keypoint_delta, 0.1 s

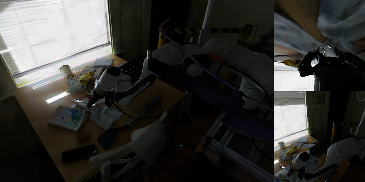R -286 756 791, -50 84 18, -35 0 -94, 65. Camera 784, 0 63 77, 100 -1 0

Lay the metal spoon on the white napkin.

R491509502500499496503500504
